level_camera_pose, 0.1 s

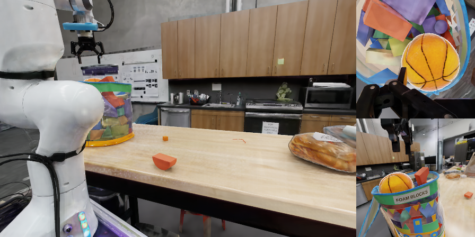R -440 -101 916, -2 100 8, -99 0 -15, 88. Camera 283, 0 20 98, 100 2 0
R390475479498600508401500485088

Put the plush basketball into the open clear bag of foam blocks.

done
